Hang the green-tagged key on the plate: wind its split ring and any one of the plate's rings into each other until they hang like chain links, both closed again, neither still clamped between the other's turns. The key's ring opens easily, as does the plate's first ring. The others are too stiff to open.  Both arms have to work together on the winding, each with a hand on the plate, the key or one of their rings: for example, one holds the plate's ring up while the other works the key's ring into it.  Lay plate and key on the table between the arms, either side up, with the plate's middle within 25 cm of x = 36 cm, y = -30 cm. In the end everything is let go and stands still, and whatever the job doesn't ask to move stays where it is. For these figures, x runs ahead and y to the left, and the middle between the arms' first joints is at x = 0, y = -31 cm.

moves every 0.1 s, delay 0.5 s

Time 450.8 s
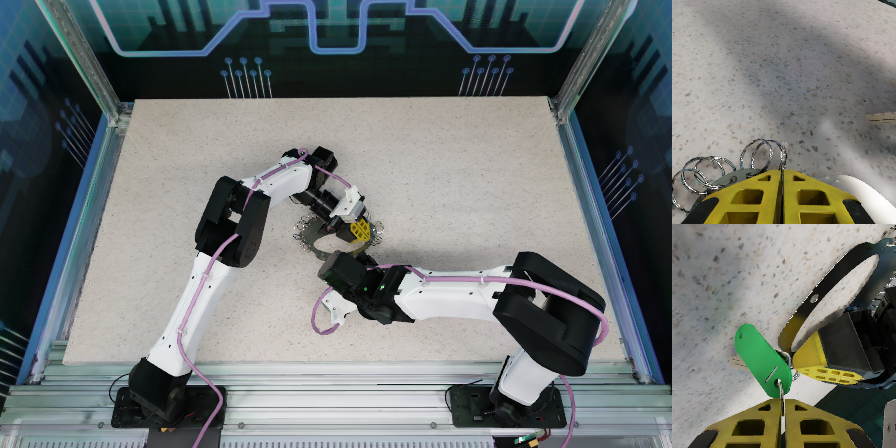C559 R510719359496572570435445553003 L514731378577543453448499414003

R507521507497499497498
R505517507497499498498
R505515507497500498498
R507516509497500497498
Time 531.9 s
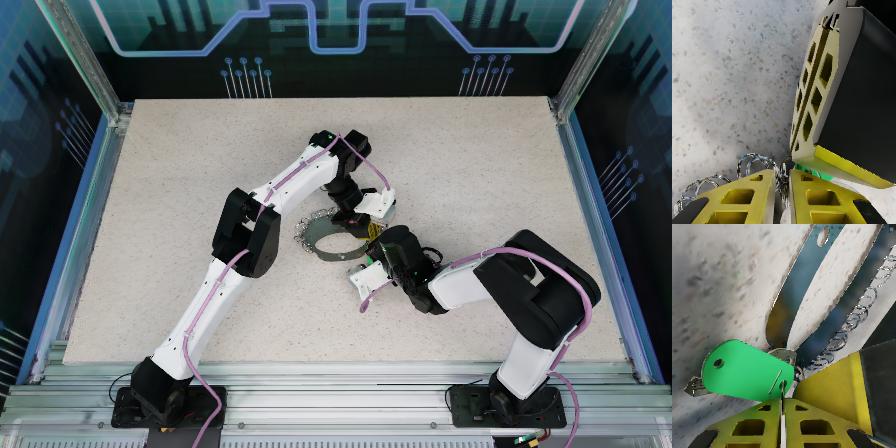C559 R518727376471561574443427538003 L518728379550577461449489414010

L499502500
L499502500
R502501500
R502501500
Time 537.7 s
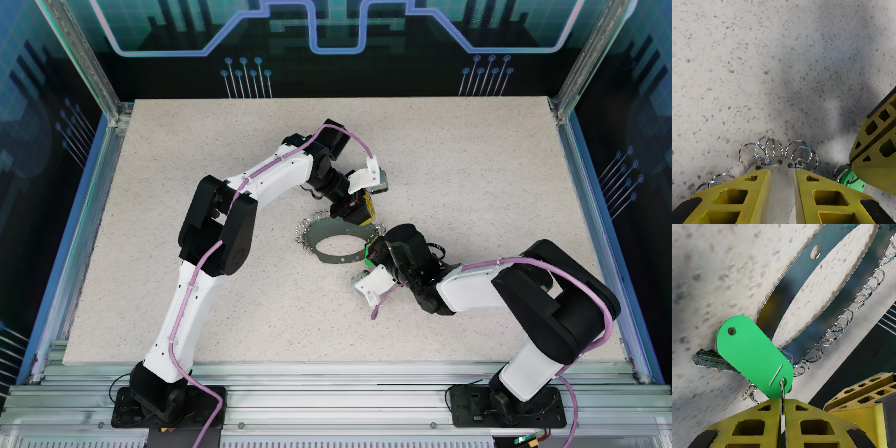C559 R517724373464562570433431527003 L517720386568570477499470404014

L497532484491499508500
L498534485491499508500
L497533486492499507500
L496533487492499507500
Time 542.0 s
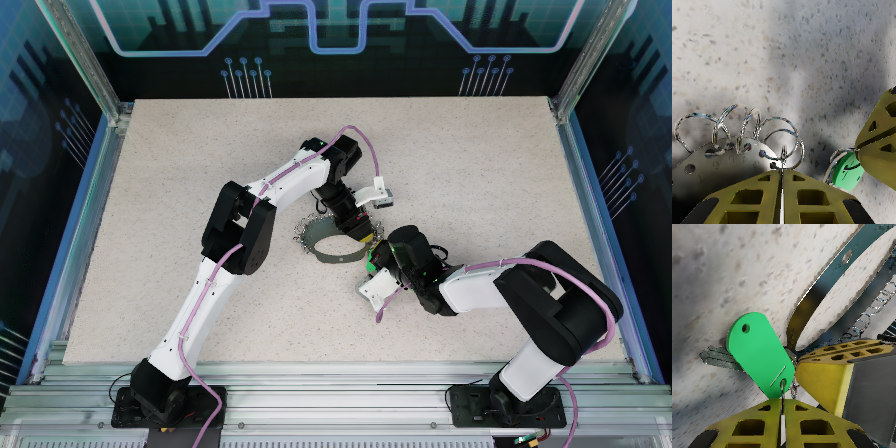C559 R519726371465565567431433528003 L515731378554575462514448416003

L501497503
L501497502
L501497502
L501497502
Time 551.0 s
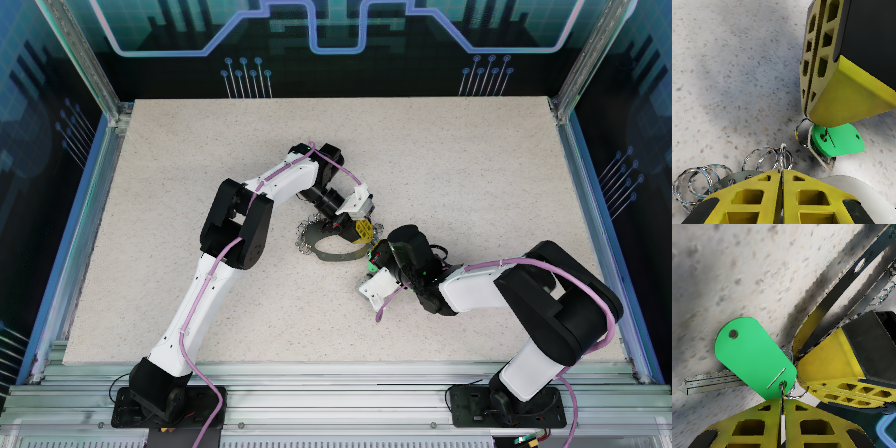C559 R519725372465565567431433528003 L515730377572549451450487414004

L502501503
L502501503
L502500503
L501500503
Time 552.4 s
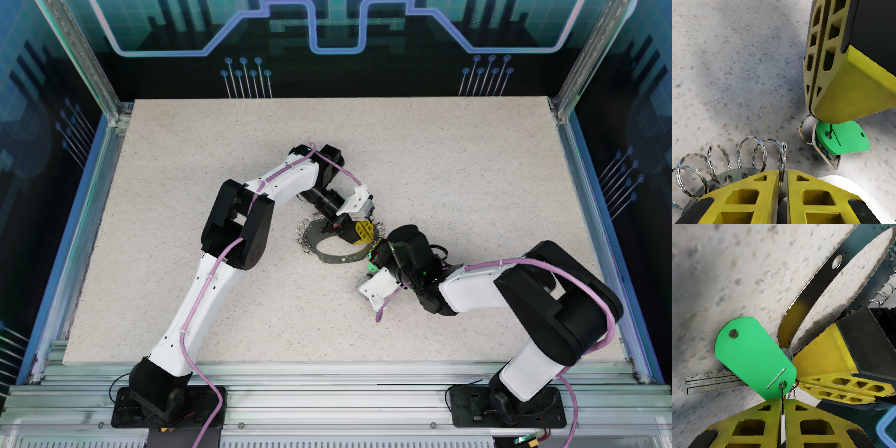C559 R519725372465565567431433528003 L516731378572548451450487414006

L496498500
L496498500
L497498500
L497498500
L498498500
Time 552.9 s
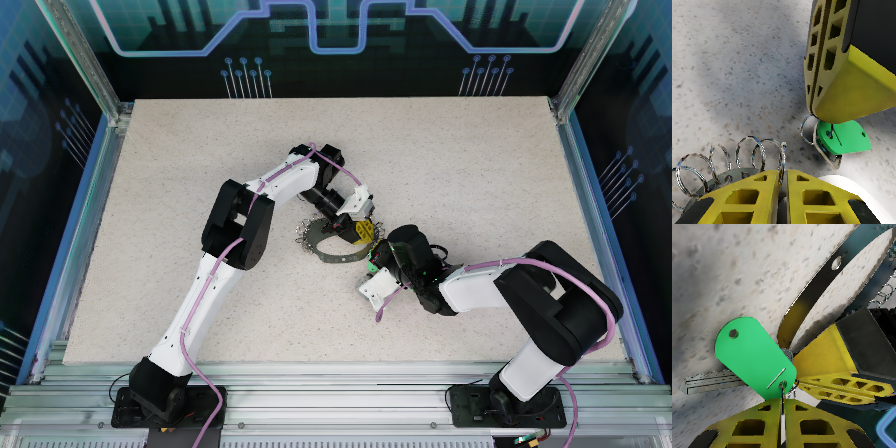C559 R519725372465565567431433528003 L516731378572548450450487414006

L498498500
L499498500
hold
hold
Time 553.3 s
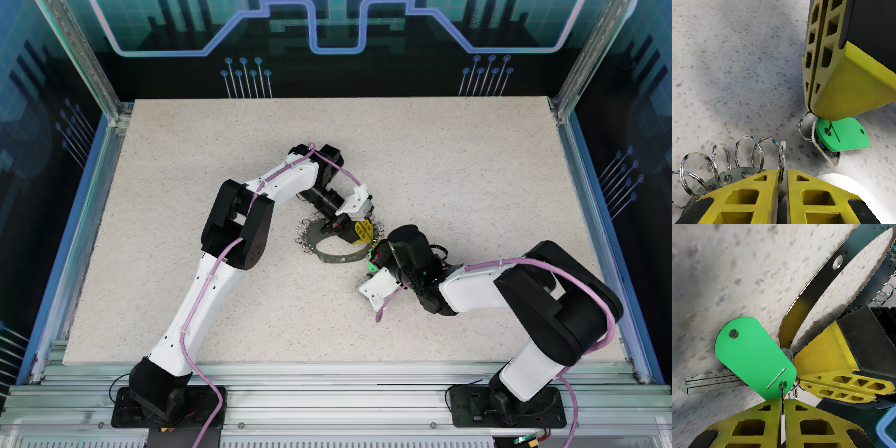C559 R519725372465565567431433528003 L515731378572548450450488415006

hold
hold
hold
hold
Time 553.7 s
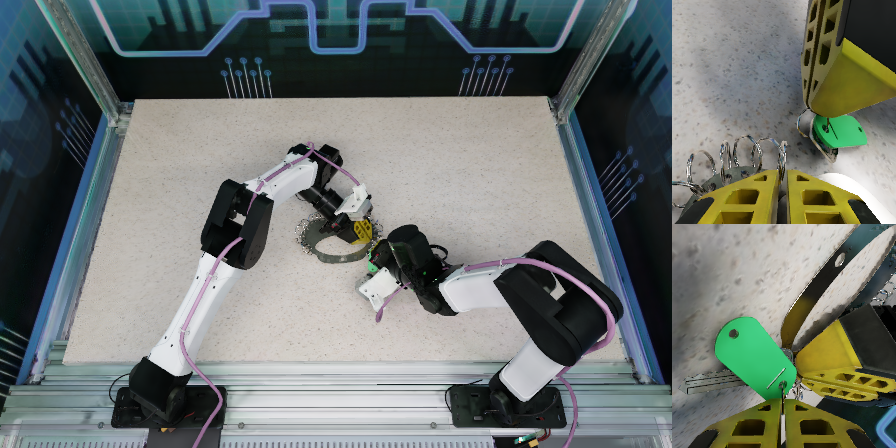C559 R519725372465565567431433528003 L515731378572548450450487415006

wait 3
R498500500499500499498 L501499500500500500494
R496499501 L501499500500500500494
R494498502498499498498
R490496504498499498498
R487494506499498497498 L501497500
R487493506499499497498 L501496500
R488496505499499497498 L501495500
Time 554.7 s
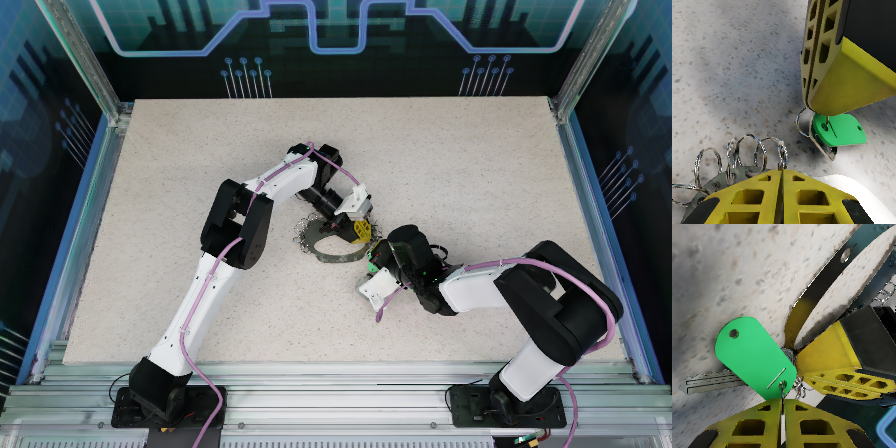C559 R519726371465565567431434528003 L515731378572549450450487415002

R488498503498499496498 L501495500
R490500502498499496498 L501495500
R492500502499499497498 L502495500
R494500501 L502495500
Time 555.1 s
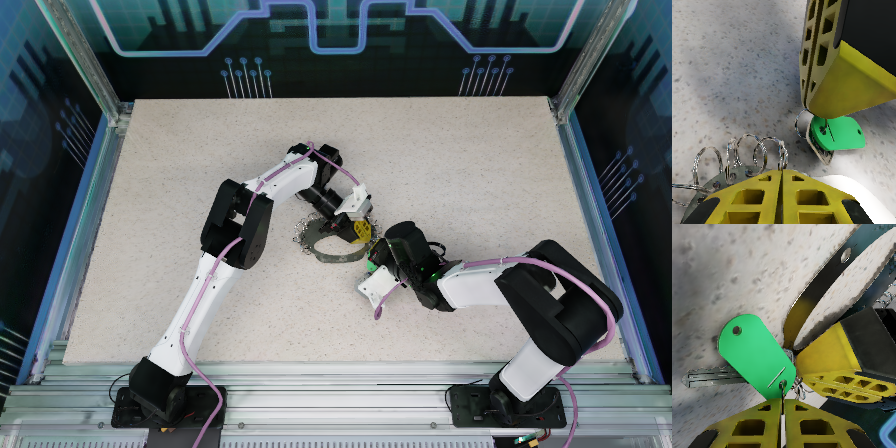C559 R518725372466567566430435530003 L515731378572549450450486415002

R494500501 L502495500
R493499502 L502495500
R493499502 L502495500
R494499502 L501495501
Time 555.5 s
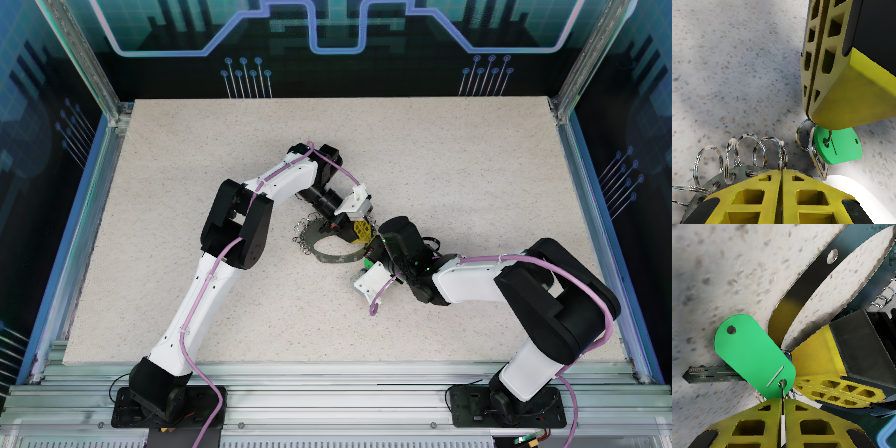C559 R516724373467569565428437530003 L514731378571549450450486415002

R497499501 L501495501
L502495500
L502495501
L502495501
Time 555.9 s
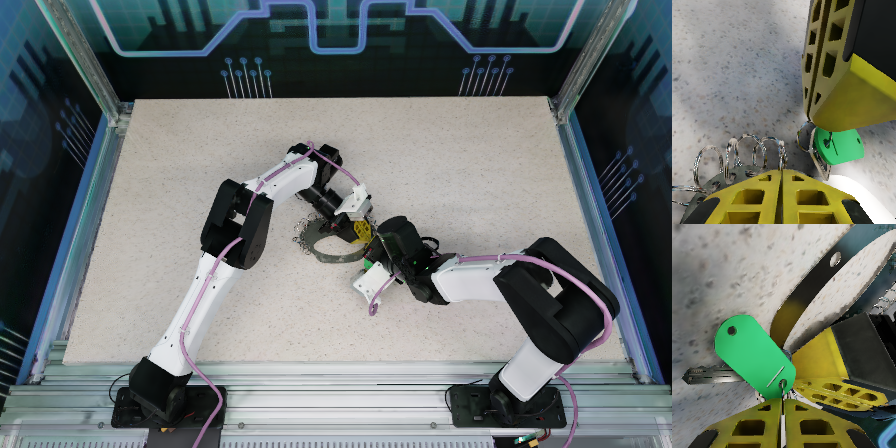C559 R516725373468569564428438530003 L514731378571549450450486415002

L502496501
L502496501
L502496501
R500501501 L502496501
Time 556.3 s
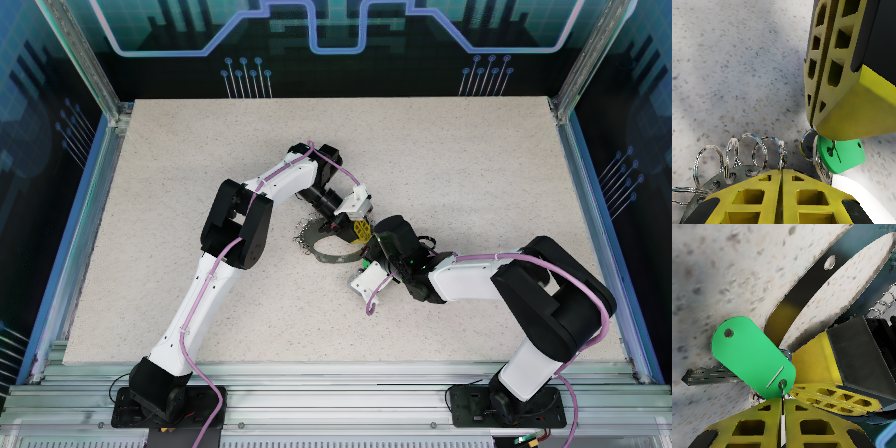C559 R515725373468569564427438530003 L514731378571549450450485415002

R500502502 L502496501
R500503503 L502496501
R500503504 L502496501
R500501505 L501496500
R500498506 L501497500
R500495507502500503498 L501497500
R499494507502500503498 L501497500
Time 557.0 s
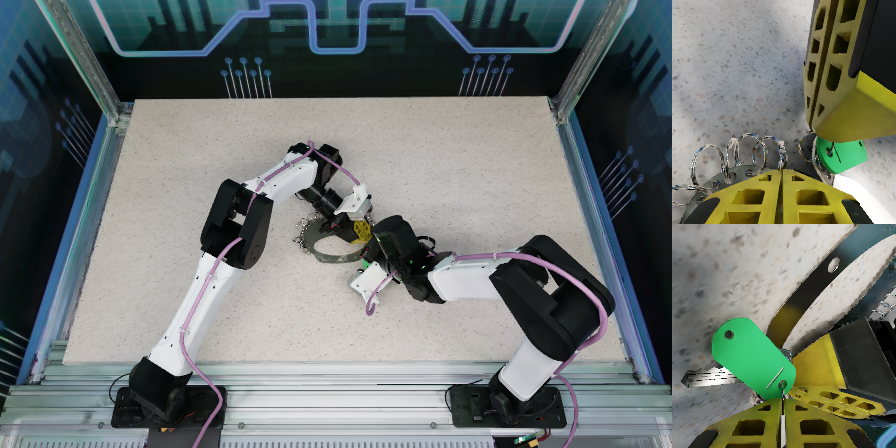C559 R515725373468570564427439530003 L514731378571550450450485415002

R499495507502500503498 L501497500
R500495507502500503498 L501497500
R500495507502500503498 L501497500
R501495506502500503498 L501498500
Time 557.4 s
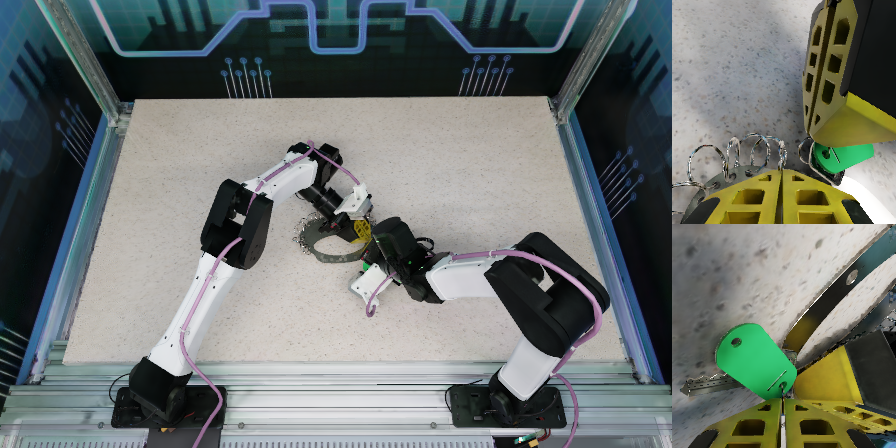C559 R515727373469571563425441531003 L514731378571550450450486414002

R500495506502500503498 L501497500
R500496505502500503498 L501498500
R498498502 L501498500
R498499500 L501498500
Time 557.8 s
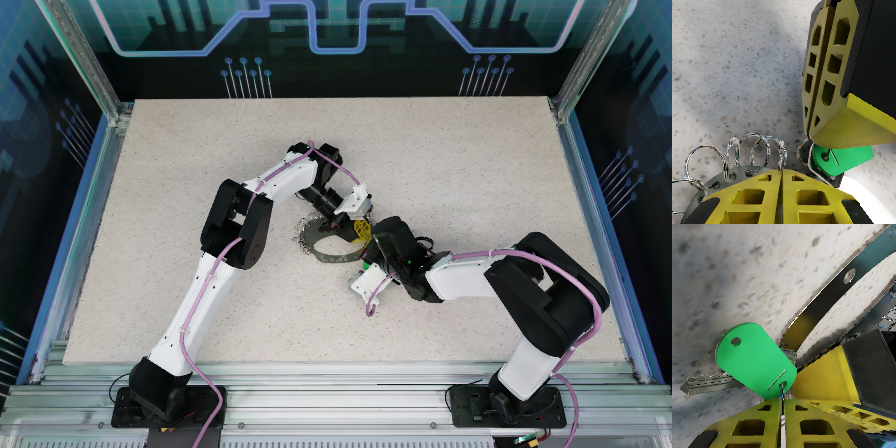C559 R515727373469571563425441530003 L514731378571550450450486414002

hold
hold
hold
hold
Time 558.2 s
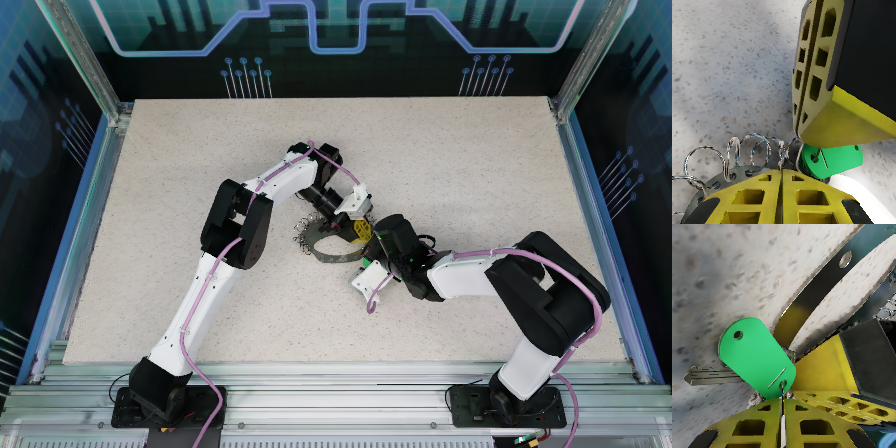C559 R516726375468570565426439530003 L514731378571549450450486415002

hold
hold
hold
hold
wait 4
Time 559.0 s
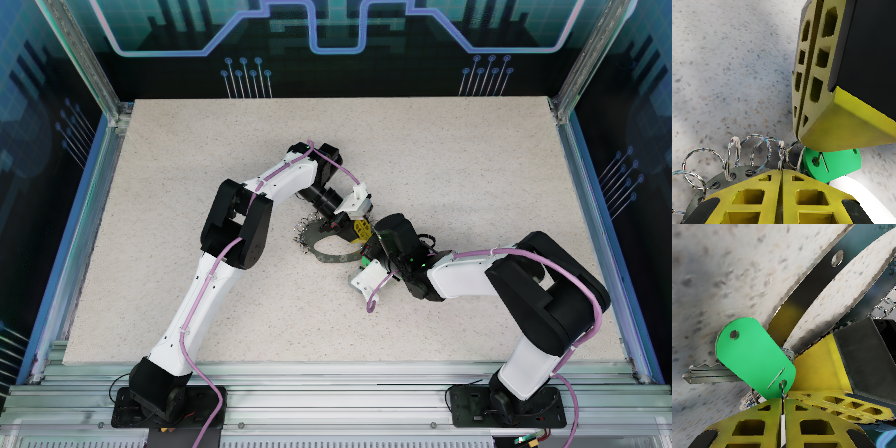C559 R515726375468569565427438529003 L514731378571549450450486414002

hold
hold
hold
hold
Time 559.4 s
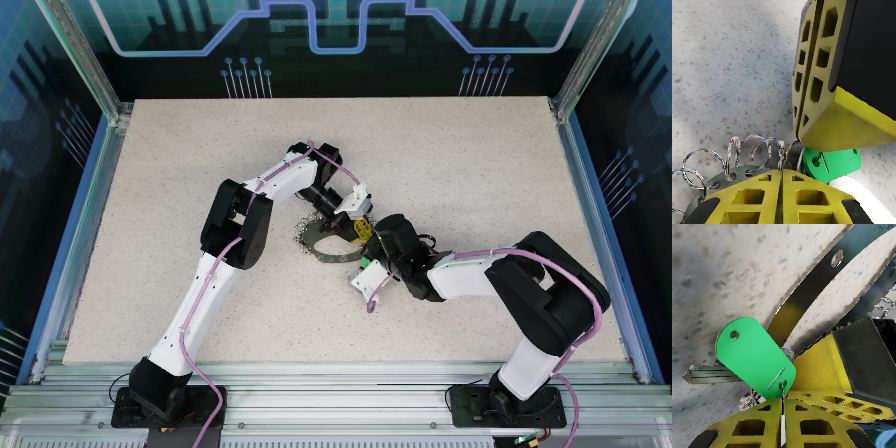C559 R515726375467569565427438529003 L514731378572549450450486414002

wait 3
R502501500
R502500501
R503500501
R504500501
R504500502
R505499502
R504499502
R504499502
R504499502
R504499502
R504499502
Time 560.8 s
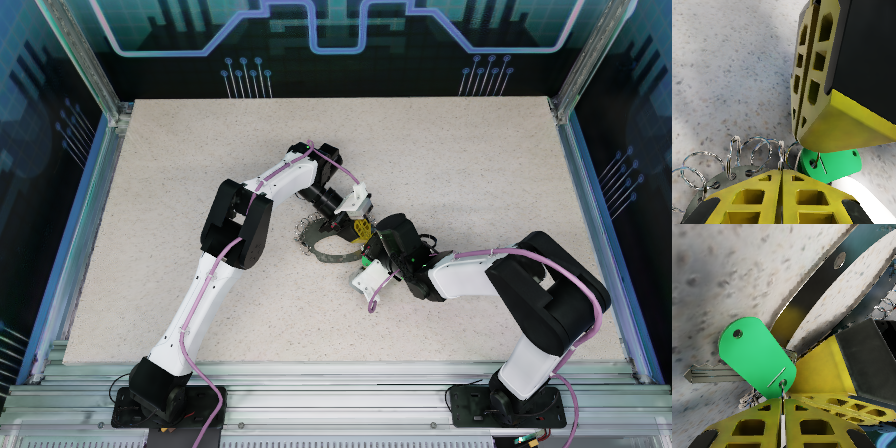C559 R515726375467569564427438529003 L515730378572548450450486414002

R504499501
R503499501
R503499501
R502498501
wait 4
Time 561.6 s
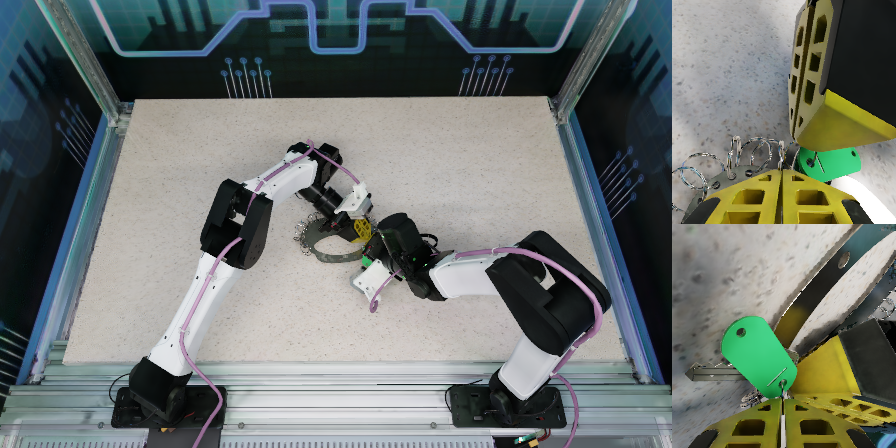C559 R516726375466569564427438529003 L515730378572549450450486414002

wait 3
R501497500
R501496501
R501495501
R500495501
R500496502
R499497502
R499497502
R499497502
R498497502
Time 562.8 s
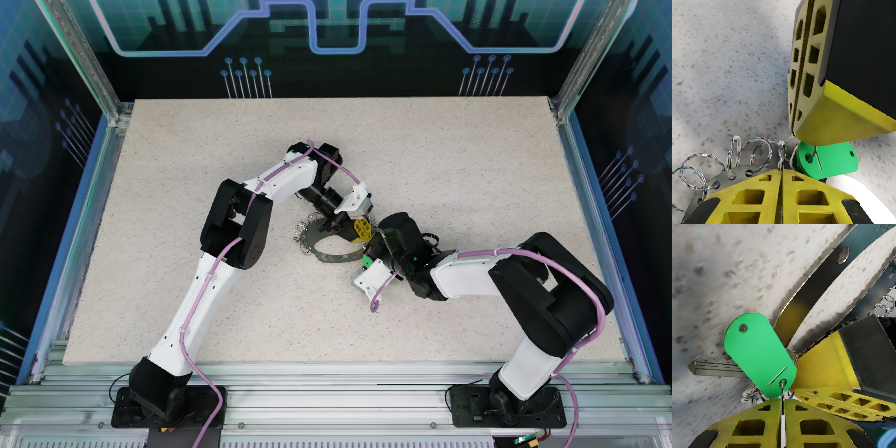C559 R516725375467569564427438529003 L515730378572549450450486414002

R498498502
R498498502
R498498502
R498498502
R498498502
R499498502
R499498502
R499498502
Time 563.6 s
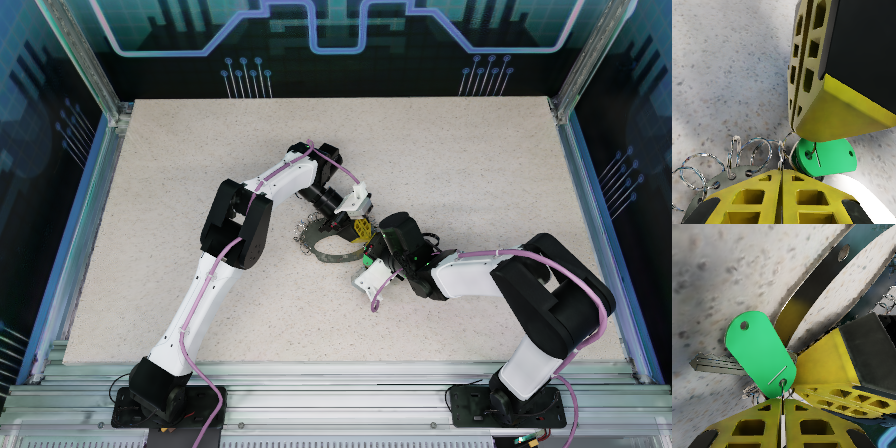C559 R517725375467570564427438529003 L515730378572549450450486414002

R498497502
R497497503
R496497503
R496497503
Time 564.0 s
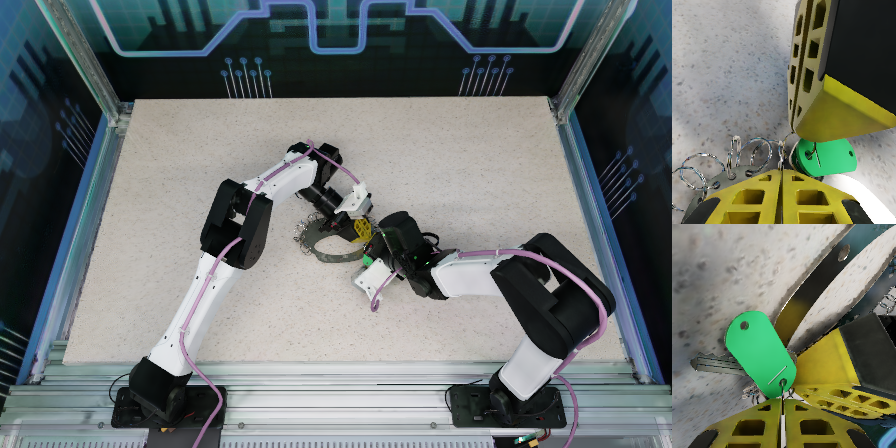C559 R517725375467570564427439530003 L515730378572549450450486414002

R496497503
R496497503
R496497503
R496497503
R497498502
R498500501
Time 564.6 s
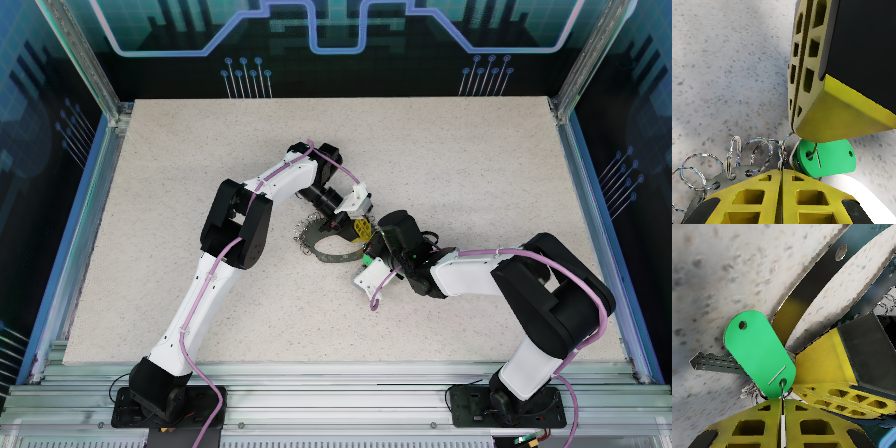C559 R516725375468570563426439530003 L515730378572549450450486414002

R498502499
R500505497
R500506496
R501506497
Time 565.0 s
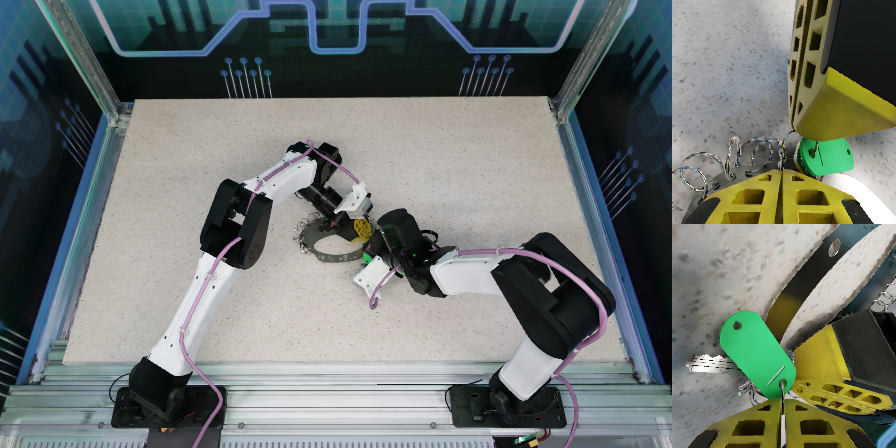C559 R516724376467570564427439529003 L514731378572549451450487414002

R501506497
R501506497
R501505497
R501504497
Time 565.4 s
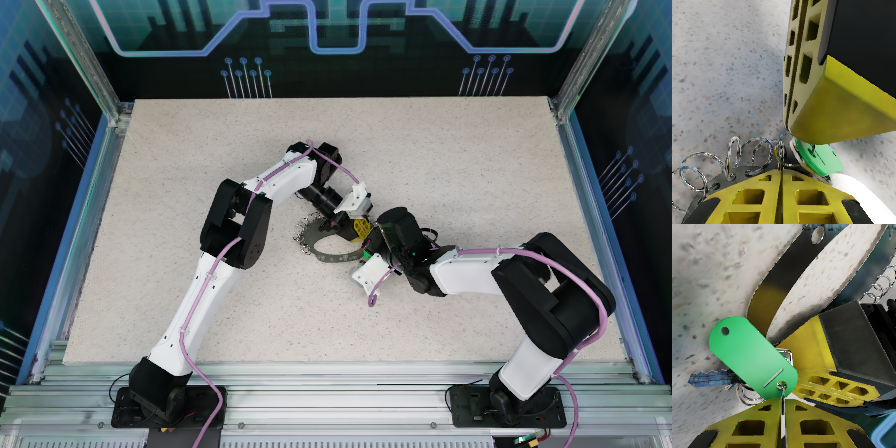C559 R515723377467568565428437528003 L514731378572549451450487414002

R501503497
R501503497
R502504497
R502505497
R503506497
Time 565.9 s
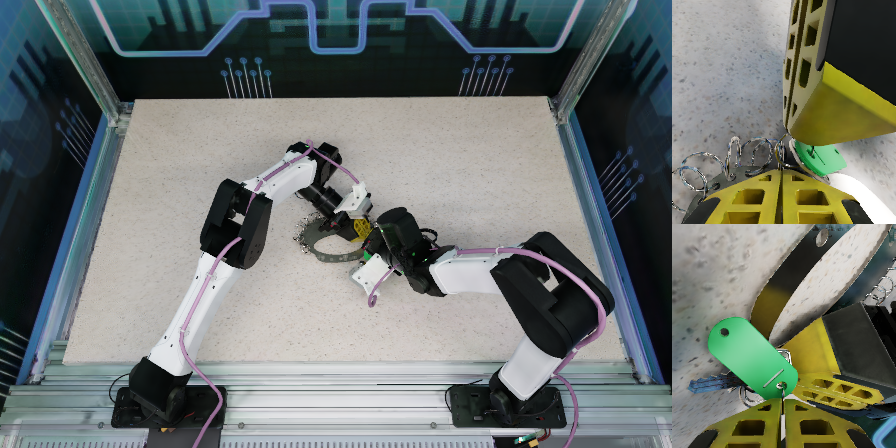C559 R516723377467568565427438529003 L514731378572549451450487414002

R503507496
R504507496
R504507496
R505508496
R505508496
R505508496
R505508495
R505508496498500498498
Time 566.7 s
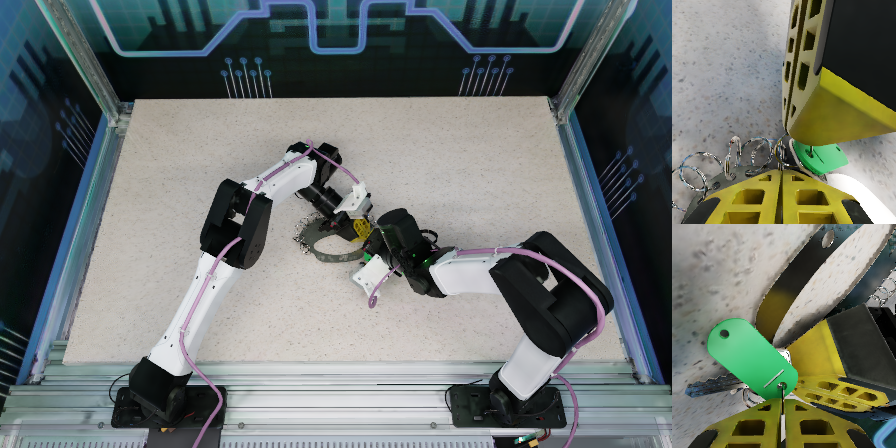C559 R516724377467568565428437529003 L514731378572549451450486414002

R505508496498500498498
R505508496497500498498
R505508496497500498498
R505508496497500498498
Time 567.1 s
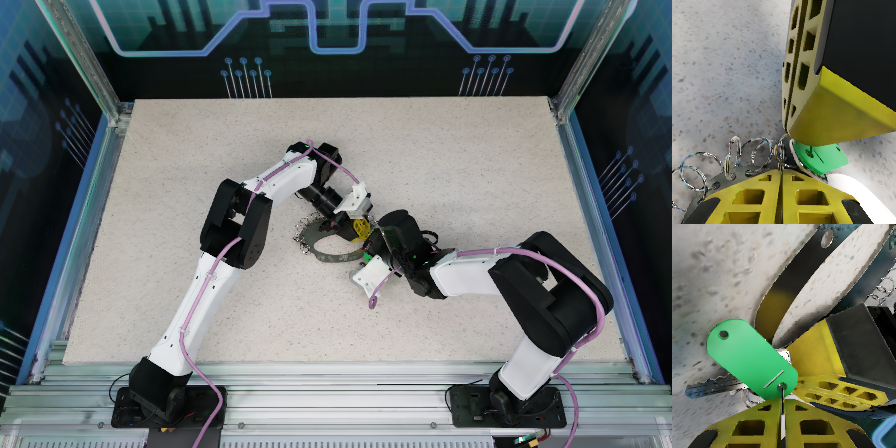C559 R516724377466567566428437528003 L514731378572549451450486414002

R505507496497500498498
R505507497498501497498
R505506497498501497498
R505506497498501498498
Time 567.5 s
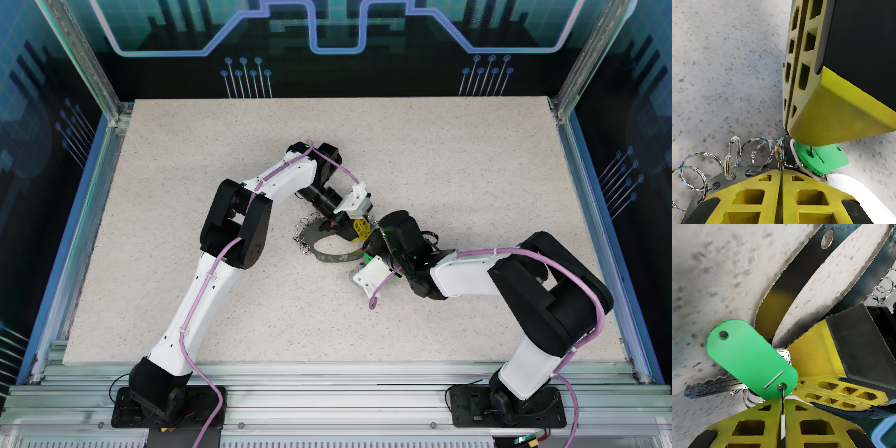C559 R516724377466567566428436528003 L514731378572549451450486414002

R504506497498501498498
R504506497498501498498
R504506497498501498498
R504505497
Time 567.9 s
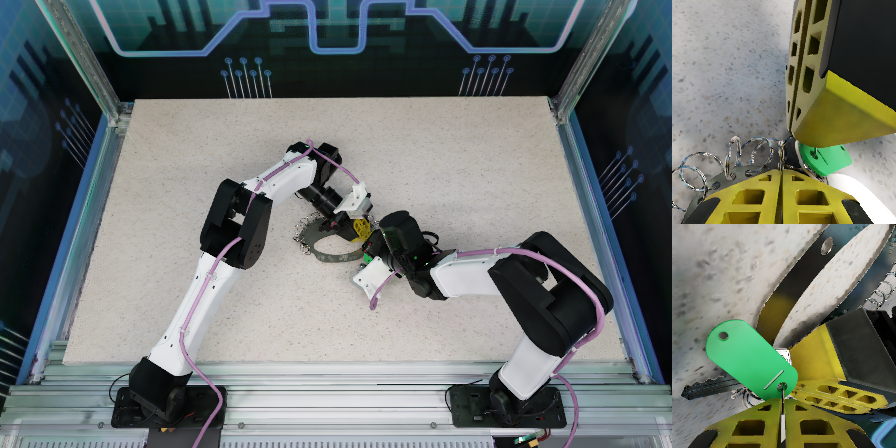C559 R515724376465567565428436528003 L514731378572549451450486414002

R503504498
R503504498
R503504498
R503504498
R503504498
R503504498
R503503499
R503503499
R503503499
R503503499
R503503499
R502503499
R502503499
R503503499
R502503499
R502503499
R503504498
R503505498
R504506497
R504507497
R505508496
R505508496
R505508497
R505508497
R505508497
R505508497
R505508497
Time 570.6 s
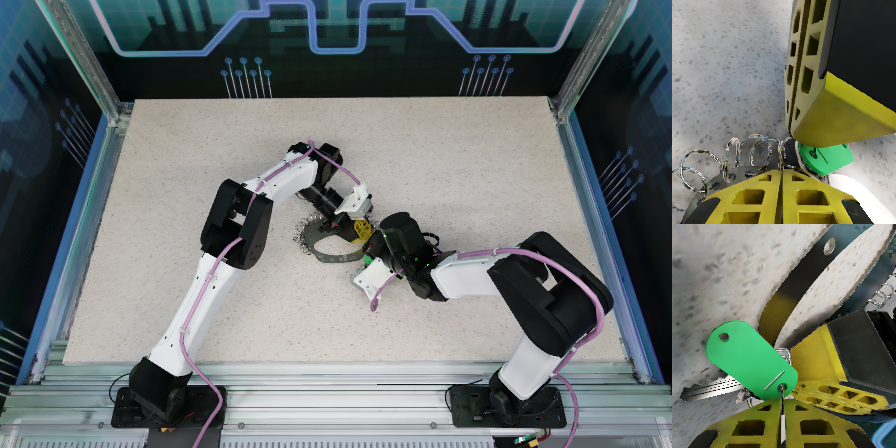C559 R516725376465567566428436527003 L514731378571550450450486415002

R505507497
R505508497
R505508497
R505508497
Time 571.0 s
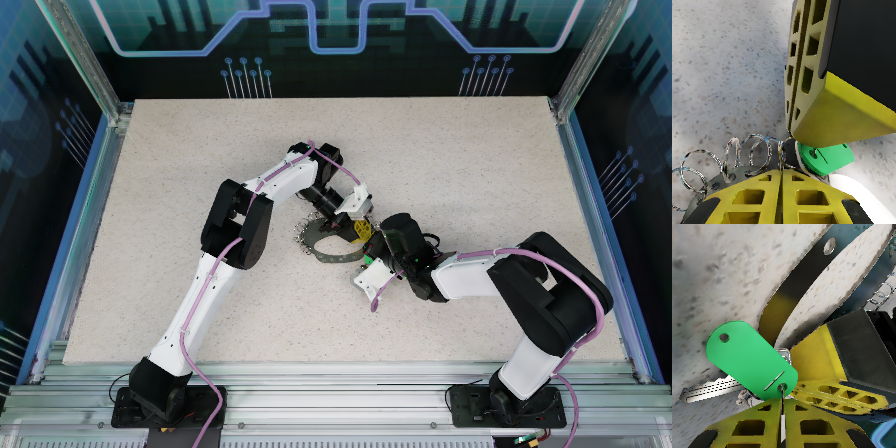C559 R516725376465566566429435527003 L515731378571550450450486415002

R505508497
R505508497
R504507497
R505508497
R503498494
R502489491
R501483483498500498498
R499480476
R493480474 L498504501
R487478477502499504498 L495508502503500504498
R472461491509498512498 L495510502504500506498
R468456503511498516498 L495510502504501506498
R467455507512498518498 L496509502504501505498
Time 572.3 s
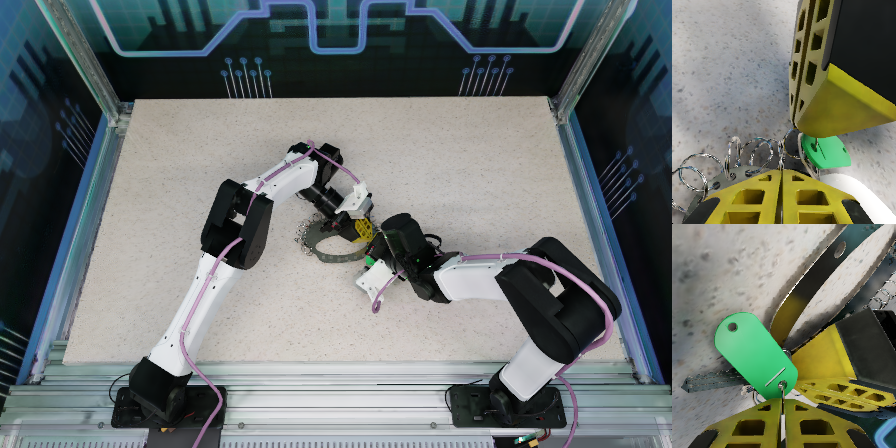C559 R518724373469570565426439530003 L516729377573546449450486415002

R465455508513497519498 L497508503505501505498
R463455507513496519498 L497507503504500504498
R461454507513496519498 L498505502503500503498
R461454507513496520498 L499503502
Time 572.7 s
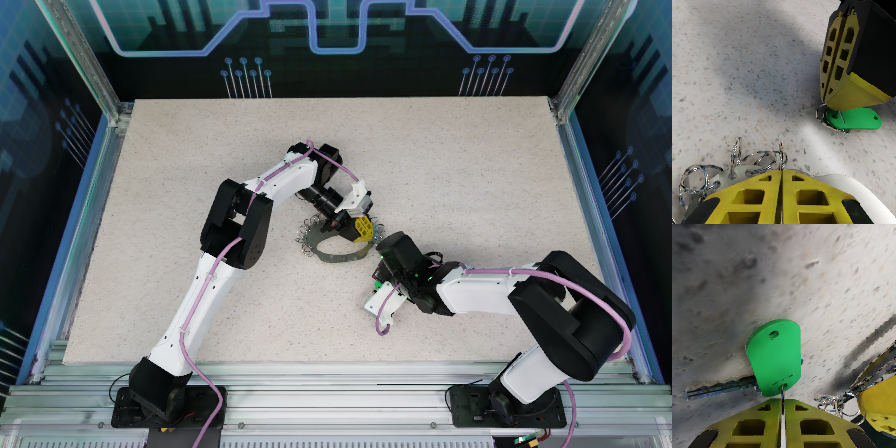C559 R524730362481580557419454537003 L516728377574543449450485415002

R461454507513497520498 L501502502
R461454509513497520498 L501501501
R461454513513497521498
R462455515512497521498
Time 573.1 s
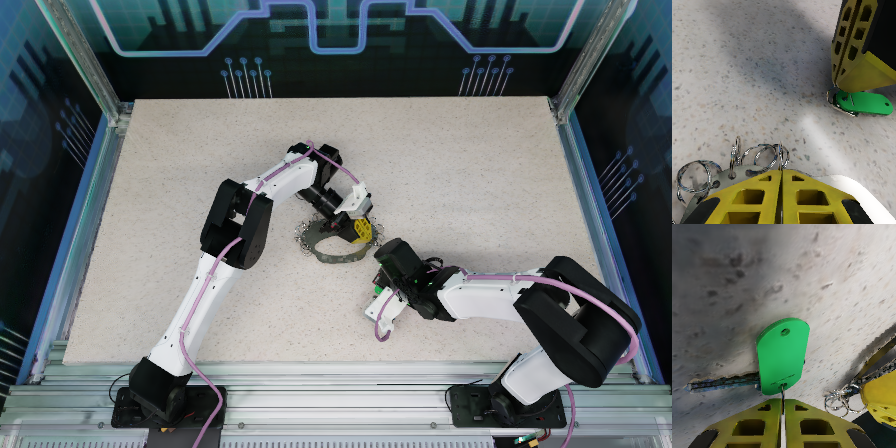C559 R524730359482580557419456537003 L515730377572547450450485415002

R462455516512496521498
R462454516513496521498
R462454516513496521498
R463457516512496520498
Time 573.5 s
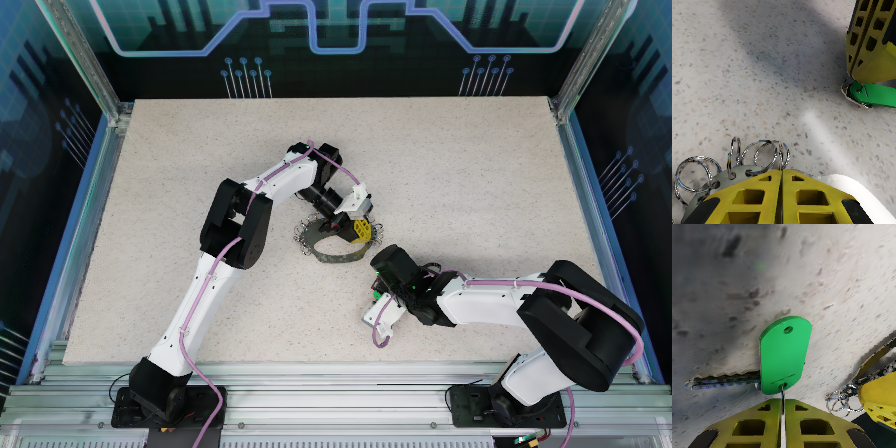C559 R524730356483580557418457537003 L514730378572549450450486414002

R467464515510497518498
R472471515509498515498
R477476514508498512498
R483480512507499510498
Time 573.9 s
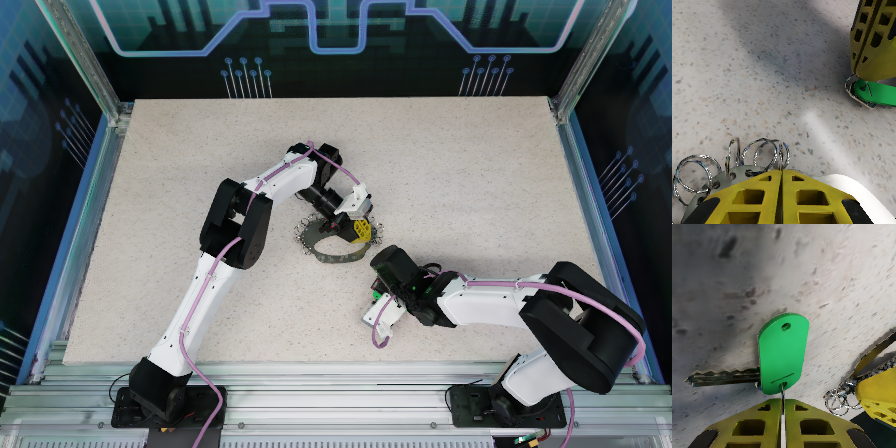C559 R523728356482580558419455537003 L515731378572549451450486414002

R488485509505499507498
R493489506504500505498
R496493504503500503498
R499497503
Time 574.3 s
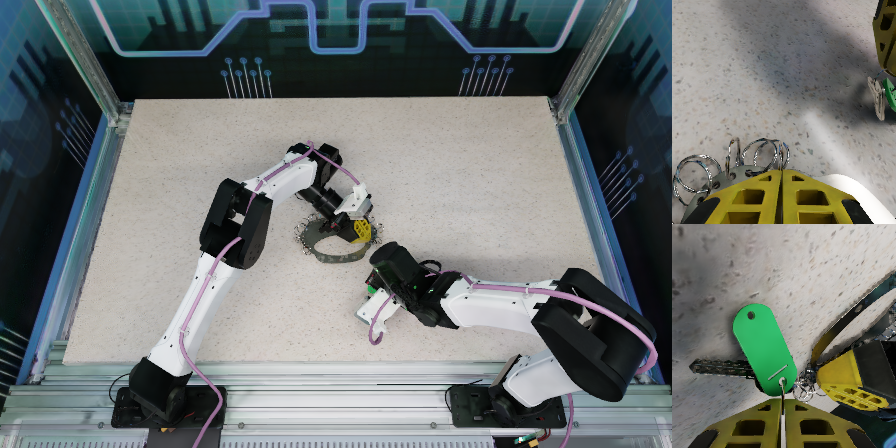C559 R518723358474575561423446533003 L515731378572549451450486414002

hold
R502502500
R502503499
R503503499
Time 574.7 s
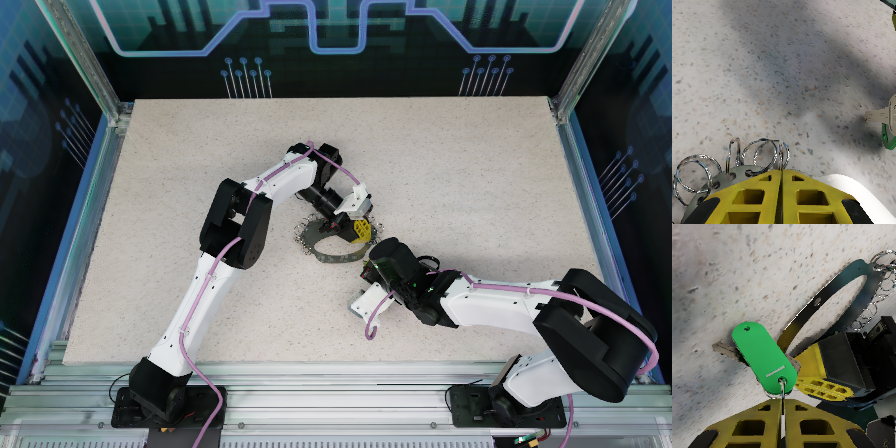C559 R515719360468570564426439530003 L515731378572549451450486414002

R503503499
R502503499
R502503499
R502503499
